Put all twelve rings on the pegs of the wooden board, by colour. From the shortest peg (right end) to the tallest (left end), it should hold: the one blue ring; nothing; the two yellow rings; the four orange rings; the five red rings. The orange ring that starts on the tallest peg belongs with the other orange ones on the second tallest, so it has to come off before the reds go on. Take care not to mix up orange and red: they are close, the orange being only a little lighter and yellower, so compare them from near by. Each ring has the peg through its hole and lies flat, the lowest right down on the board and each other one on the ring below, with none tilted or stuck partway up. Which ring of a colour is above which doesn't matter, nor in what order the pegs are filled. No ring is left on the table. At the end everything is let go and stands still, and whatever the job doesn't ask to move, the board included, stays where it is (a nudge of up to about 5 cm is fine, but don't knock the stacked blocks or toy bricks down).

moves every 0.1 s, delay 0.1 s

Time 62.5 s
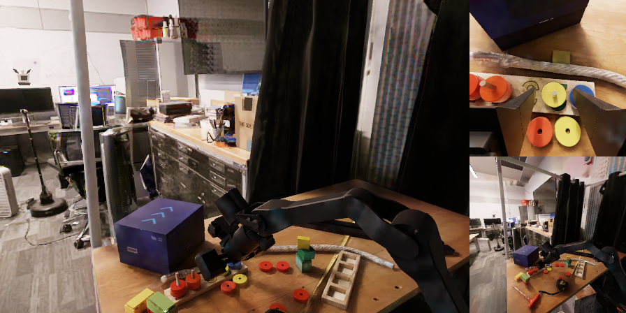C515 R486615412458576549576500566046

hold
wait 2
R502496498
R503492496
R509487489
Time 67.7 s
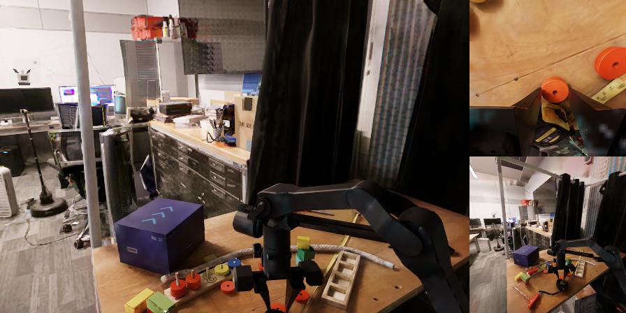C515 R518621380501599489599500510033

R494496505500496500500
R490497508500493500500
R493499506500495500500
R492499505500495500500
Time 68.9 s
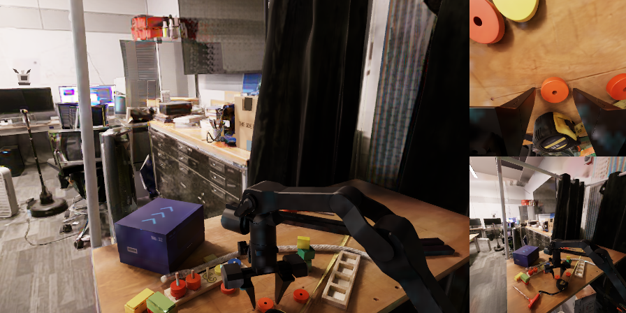C515 R512621384503599488597500523046

hold
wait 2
R500498501507501501500
R500495501514500503500
R499496501517500504500
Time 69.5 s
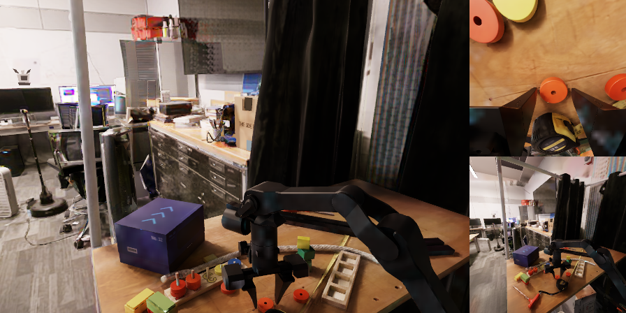C515 R512621384501600497597500523046

R499497501517500504500
R500499501516501504500
R500498501516501504500
R499498501517500504500
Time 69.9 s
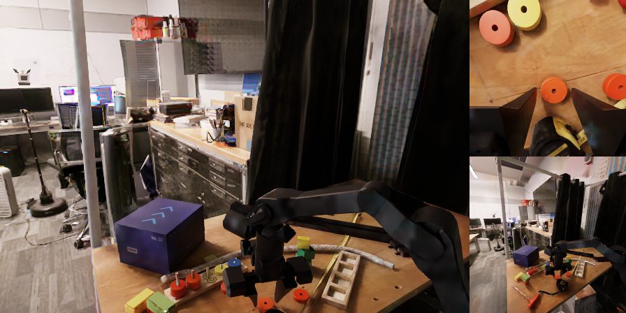C515 R512620385495598520597500523046

R500498502517500504500
R500498502517500504500
R500498502516501504500
R499499502517501504500
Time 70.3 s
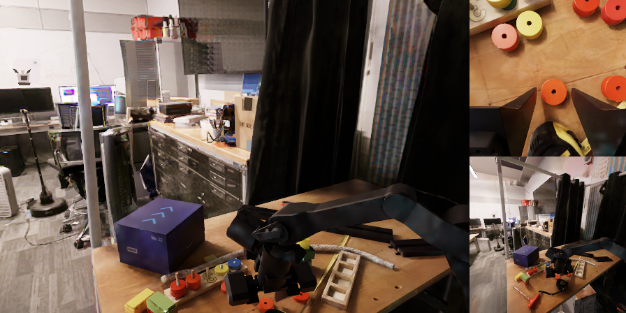C515 R512619385490590542597500523046

R499498501517500504500
R500502501510500502500
R500505501503500501500
R500503501500500500481
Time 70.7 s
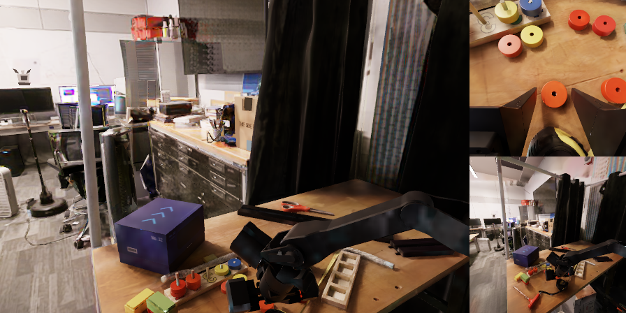C515 R512620386487583555597500523046

R500502499500500500481
R499500500500500500492
R500500500500500500495
R500499500500500500495
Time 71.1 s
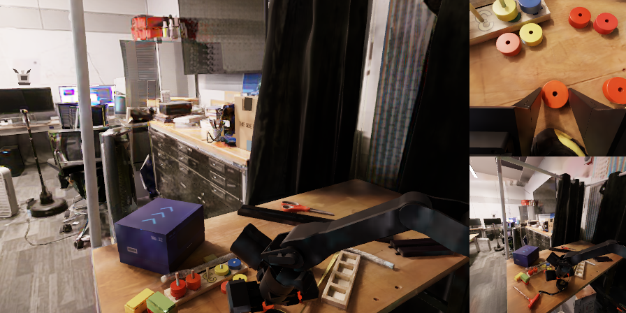C515 R512621386487583555597500523033

R500499500500500500495
R500495500500500500505
R499490500
R488481504
R478474508
R483481506
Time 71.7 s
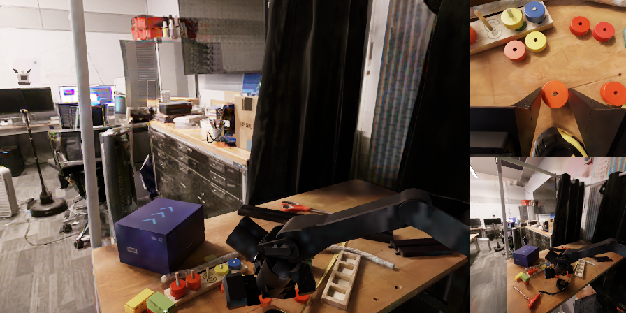C515 R507614387487583554597500524033

R495494502
hold
hold
hold
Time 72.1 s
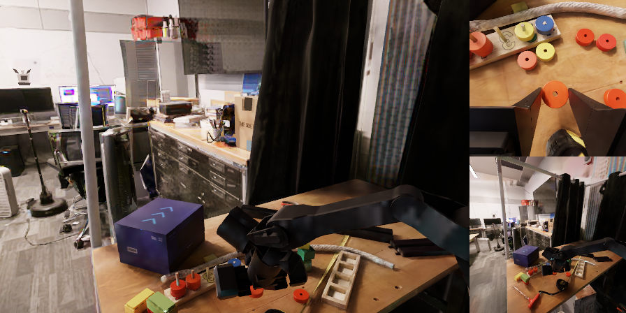C515 R506612387487583554597500524033

hold
R498499501
R490497504500497500500
R479493508499493500500
R469490511499489500500
R463489513499487500500
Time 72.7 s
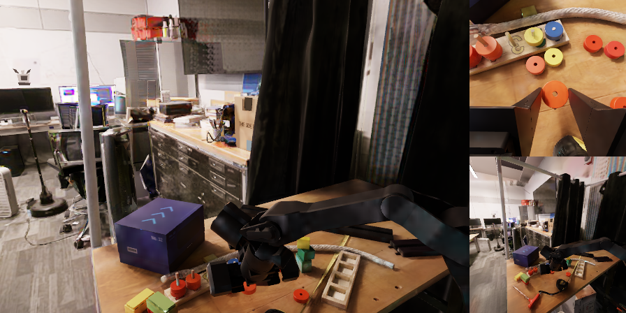C515 R499610390483584552595500531033

R460489515500486500500
R459489515500485500500
R459489514501484501500
R462492512501485501500
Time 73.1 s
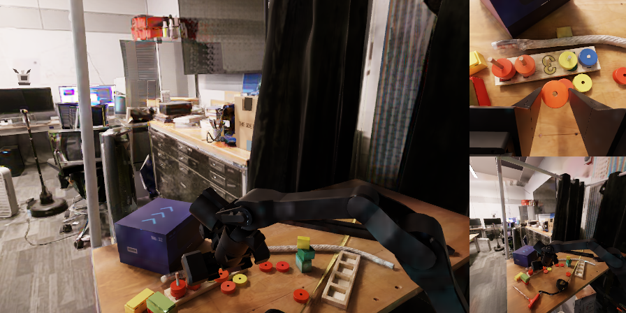C515 R482607396472584547586500550033

R467494510501486501500
R473495508501488500500
R480496506501490500500
R489498504501494500500
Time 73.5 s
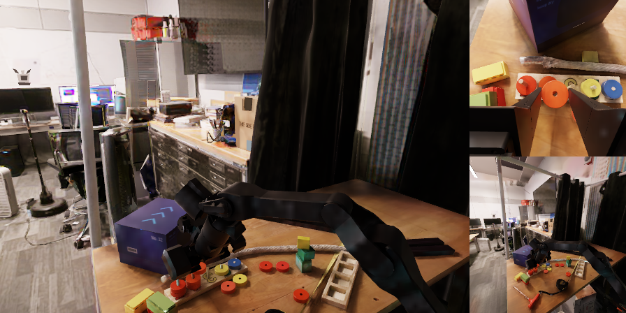C515 R471605399464583543577500564033

R495499501
hold
hold
hold
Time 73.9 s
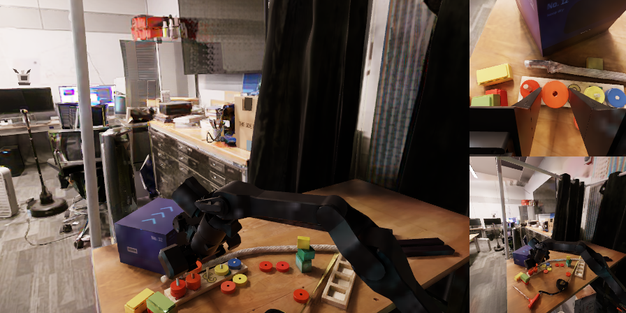C515 R470605399463583542575500566033

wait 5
R500501501
R499503502
R497503503
R497502503
R498500502
R499502501
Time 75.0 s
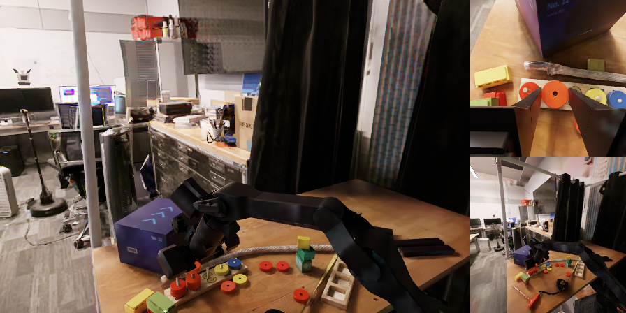C515 R469606400463583542575500566033

R500503500
R500504499
R500504500
R499504500
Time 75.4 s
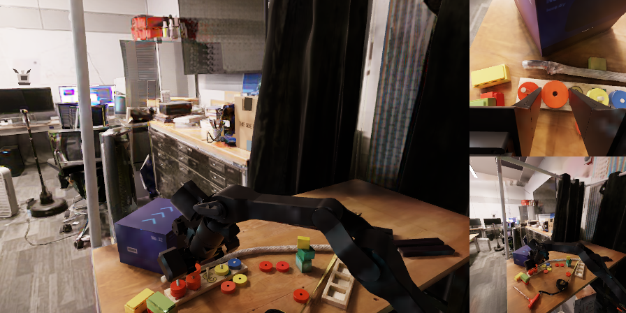C515 R469608400464583542575500566033

R499503500
R500502499
hold
hold
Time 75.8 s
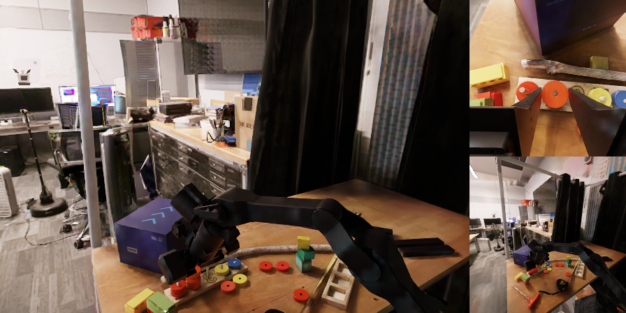C515 R469609400464583542575500566033

hold
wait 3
R499503500
R500508501
R500507501
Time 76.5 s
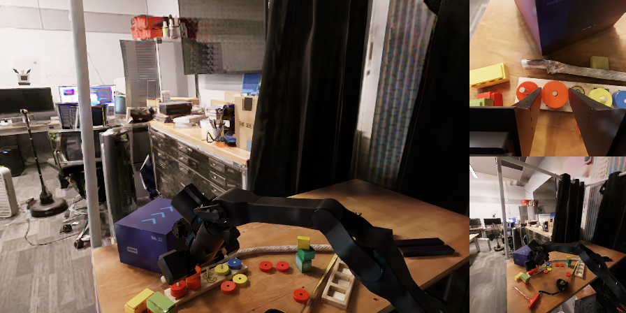C515 R469610400463583542575500566033

R500505500
R500503500
R500504500500500500514
R500501500500500500514
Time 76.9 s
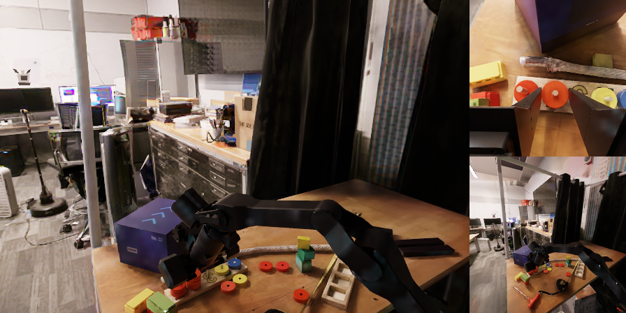C515 R469612400463583542575500566037

R500500500500500500510
hold
hold
hold
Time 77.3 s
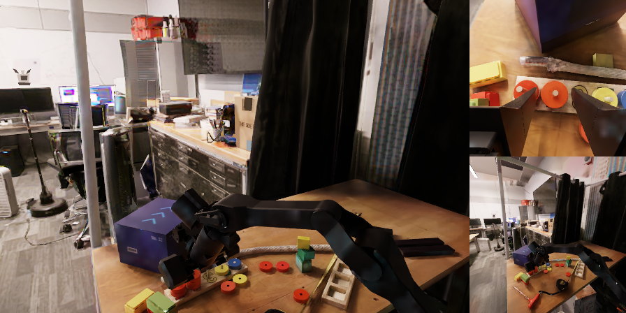C515 R469612400463583542575500566046

hold
R502496498
R503492496
R509488489
R513487483
R509492489
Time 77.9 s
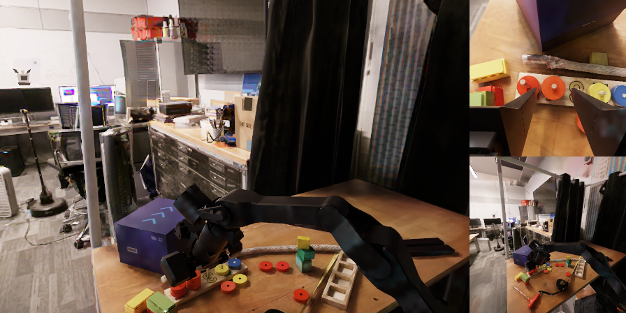C515 R472608396463583542575500566046

R503497497
hold
hold
hold
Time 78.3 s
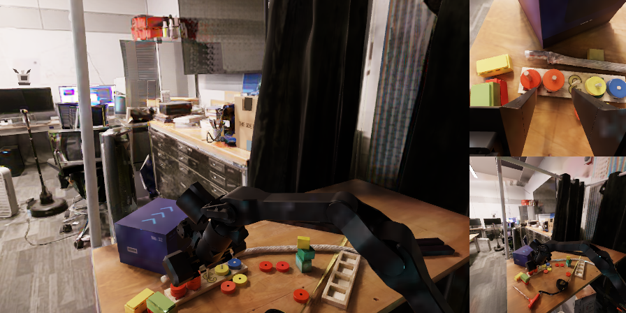C515 R473607396463583542575500566046

hold
R502502502499502500500
R508504506497507500500
R518506513495513499500
R527507518494520499500
R534509521493525500500
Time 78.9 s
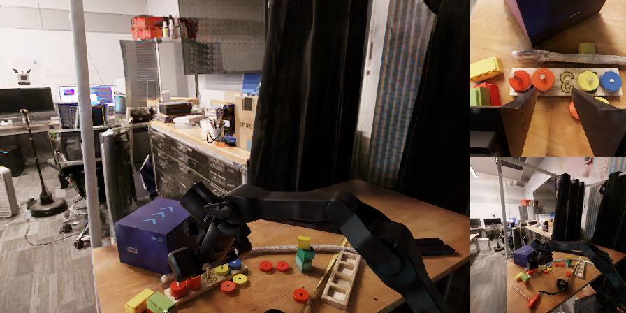C515 R479608400471585543585502553046

R540511523492529500500
R546511524492532499500
R549510523492534499500
R551508521493535499500
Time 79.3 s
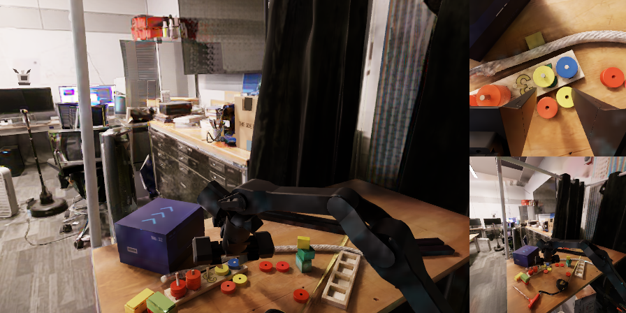C515 R497612410491590542599505511046

R551507518495535499500
R549505516497534499500
R546505513497531498500
R541504509498527498500
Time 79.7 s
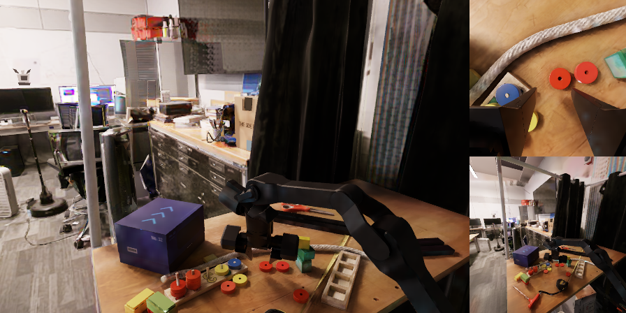C515 R516615417512592537593502464046

R534502506499523498500
R525501505500517499500
R514501502500510499500
R506501501500504500500
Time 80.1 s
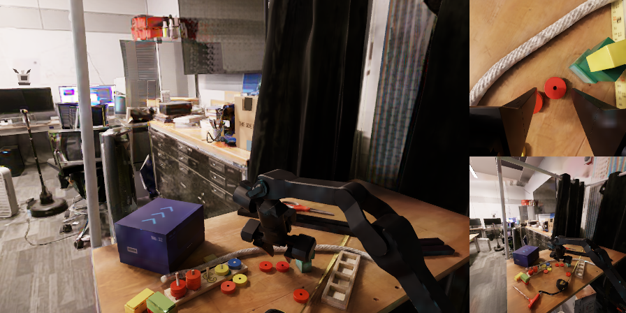C515 R527615419522592532582500442046

hold
hold
hold
hold
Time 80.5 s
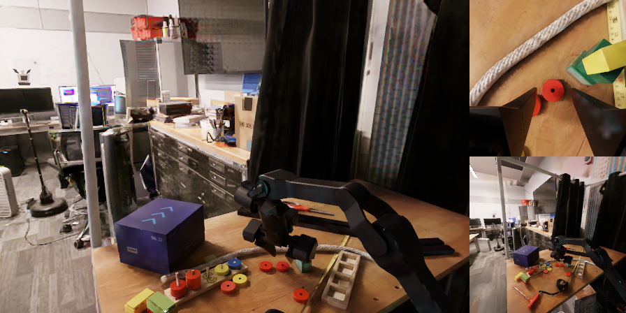C515 R527615419523592532581500442046

R500505500
R500510500
R500512500
R500509501
R499506501
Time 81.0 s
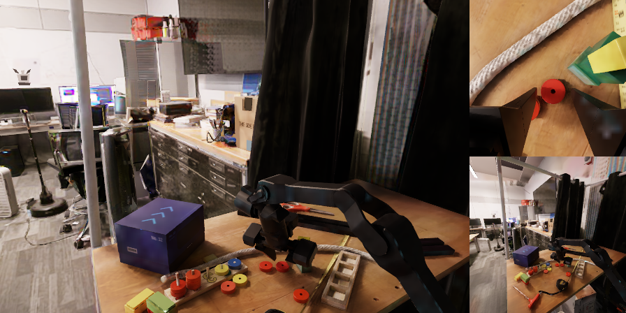C515 R527619419523592532581500442046

R499504500
R500503500500500500481
R500502500499500499481
R500500500500500500493
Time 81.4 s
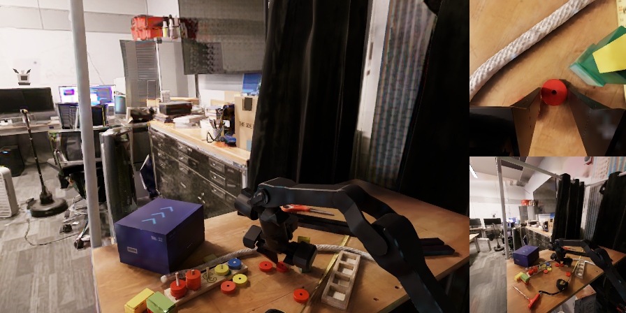C515 R527620419523592532581500442033

R500500500500500500495
R500500500500500500495
R500500500500500500495
R500498499500498500505
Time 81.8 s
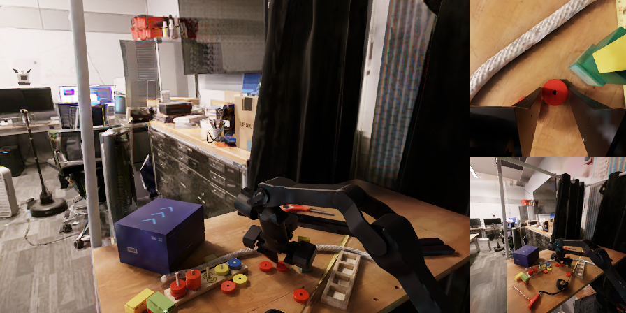C515 R527620419523592532581500442033

R500496497500497500500
R499496492500492500500
R499499488500488500500
R499500486500486500500
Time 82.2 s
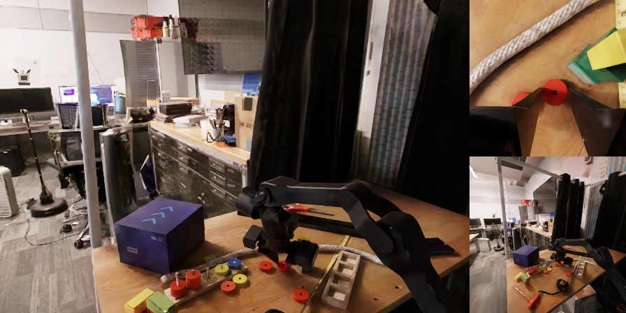C515 R527619415519592534588500452033

R499500486500486500500
R500502491501490500500
R499505495501494500500
R500504498500498500514
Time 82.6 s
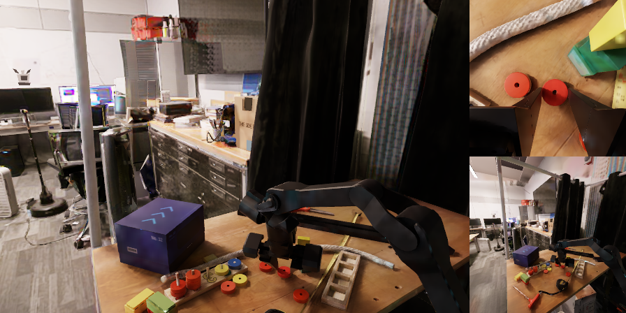C515 R527620412514592536593500463033

R500500499500500500514
R500500499500500500510
hold
hold
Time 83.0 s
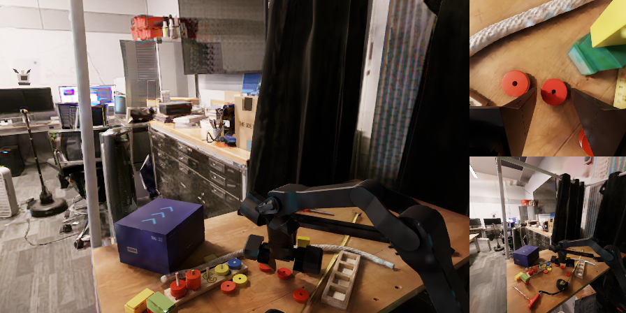C515 R527620412514592536593500463046

hold
hold
R500497501503493499500
R500494501507487497500
R499496501509483497500
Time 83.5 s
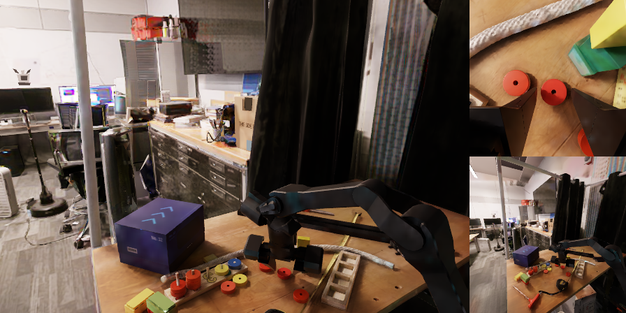C515 R527619412512590542596500472046

R499499501510483497500
R500501501510484498500
R500501500509483498500
R499500501509483499500
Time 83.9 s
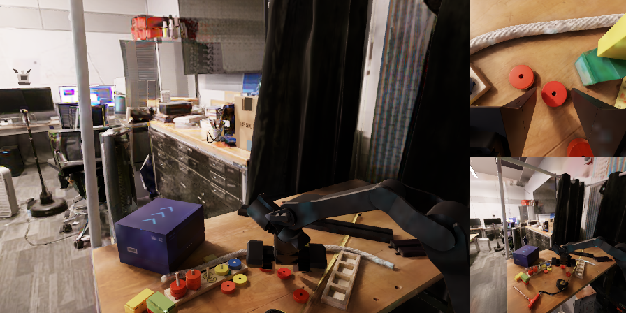C515 R527619413503583555600500495046

R499500501510483500500
R500503500506490500500
R500506500502497500500
R500504500500500500482
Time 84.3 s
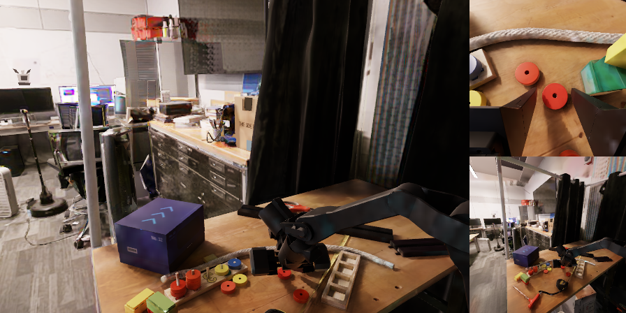C515 R527620413494579562600500510046

R499503500500500500482
R501502500500500500493
R500501500500500500495
R500501499499500500495
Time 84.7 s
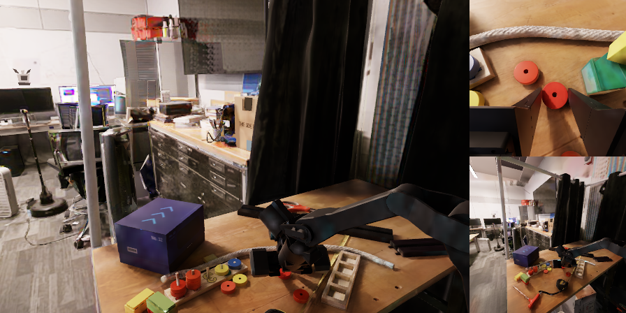C515 R526620413494578562600500510033

R500501499499500500495
R500496499500500500505
R500492500
R489481497
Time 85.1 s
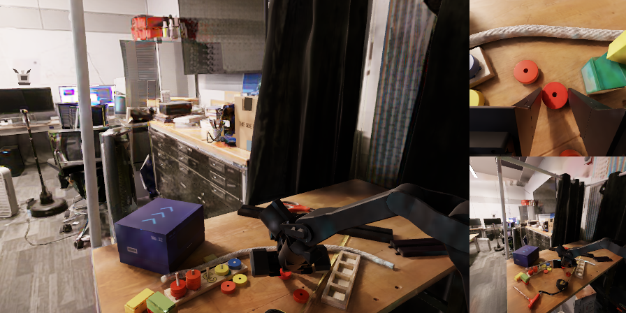C515 R526619413494579561600500510033

R477473494
R482481495
R495495498
R502501500
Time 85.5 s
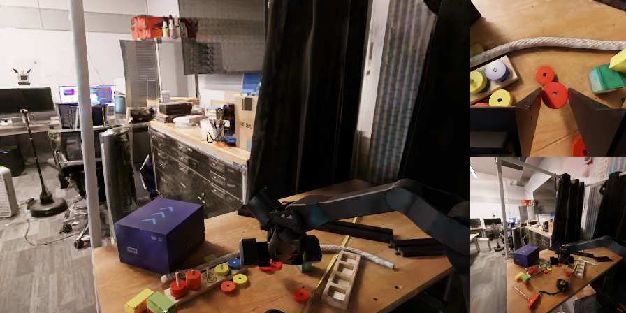C515 R521612411494579562600500510033

hold
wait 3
R495498500500499500500
R483495501500495500500
R467493500499490500500
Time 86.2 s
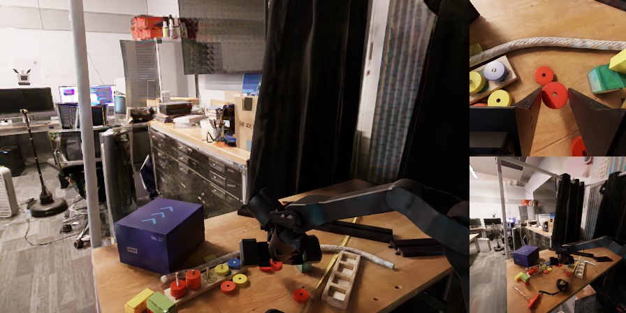C515 R518611411492578562599500512033

R453490498499485500500
R442487494499482499500
R436487490500480499500
R433487485500478500500
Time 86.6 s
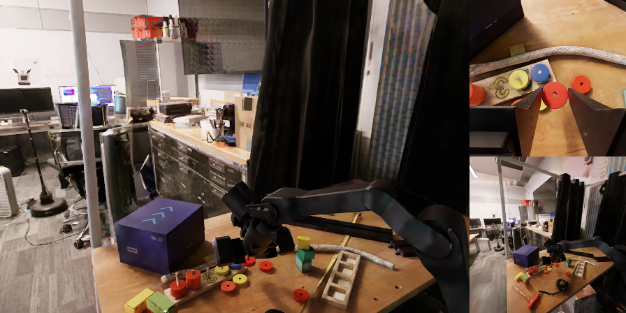C515 R496607409479579557594500535033

R433488480500478500500
R437489476501479500500
R445492474501480500500
R455494476501483500500
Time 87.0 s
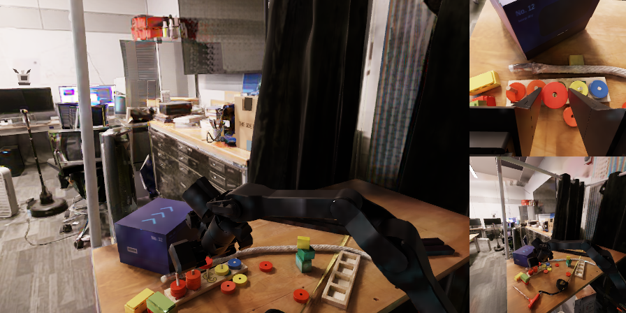C515 R471603399463579549579500561033

R467496480500487500500
R480497487500492501500
R493500495500497500500
hold
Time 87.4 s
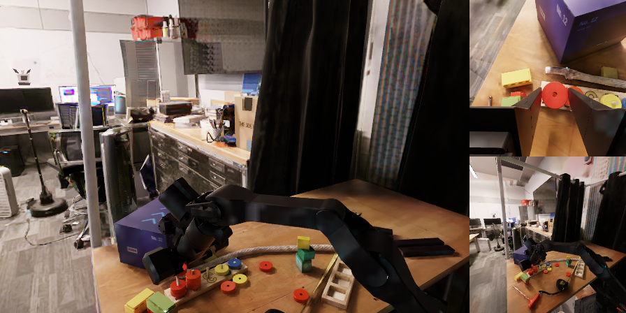C515 R462602393456578544571500571033

hold
hold
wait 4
R498501500
R498502502
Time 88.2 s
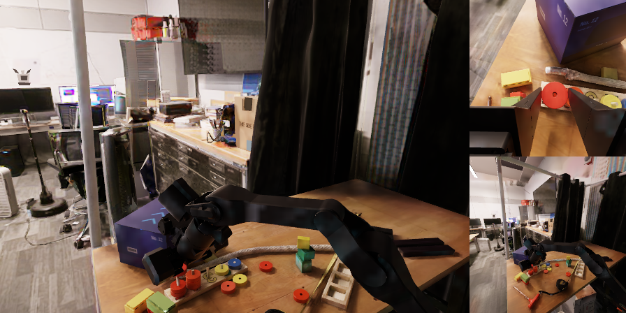C515 R462602394457579544571500570033

R497503503
R497502503
R499502501
R500503500
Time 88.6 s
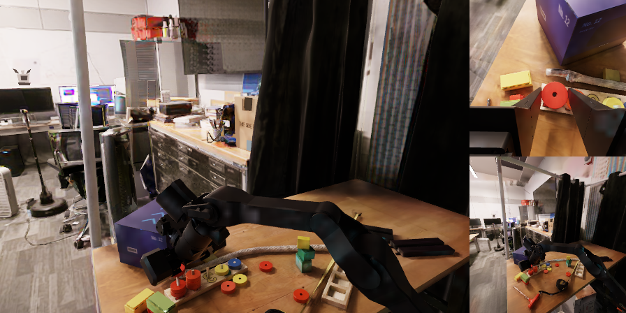C515 R461603394457579544571500570033

R500505500
R500504501
R500503500
R500504499
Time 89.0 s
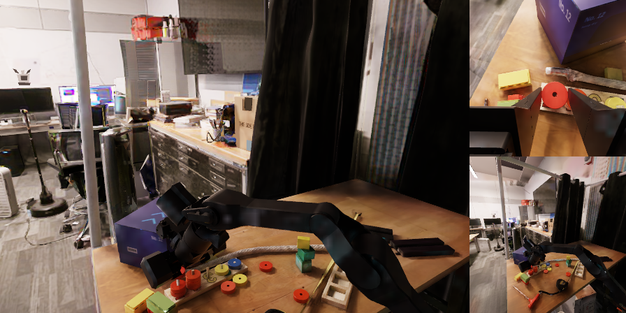C515 R461605394457579544571500570033

R500503500
hold
hold
hold
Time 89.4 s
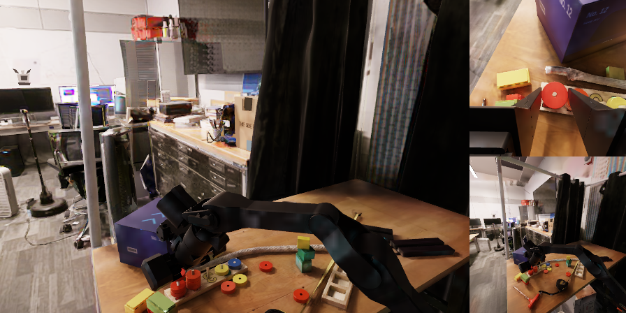C515 R461606394457579544571500570033

hold
R500504500
R500508500
R500510500
R500507500
R500504500
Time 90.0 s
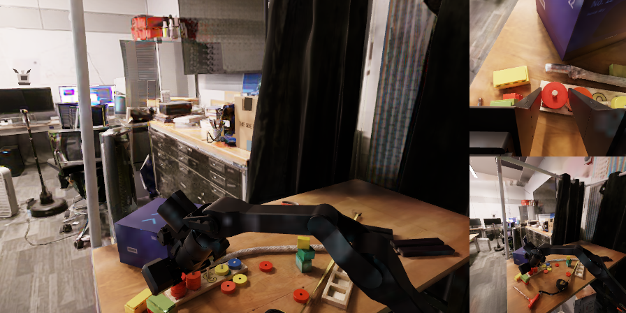C515 R461609394457579544571500570033

R500503500
R500501500500500500514
R500501500500500500514
R499500500500500500510
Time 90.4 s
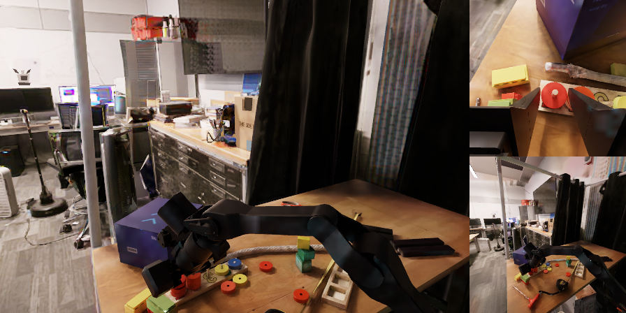C515 R461610394457579544571500570049

hold
hold
hold
hold
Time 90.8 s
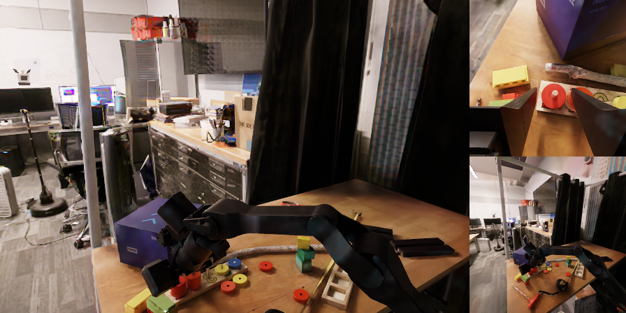C515 R461610394457579544571500570046

R502496499
R504493496
R510487490
R514486484
R510490489
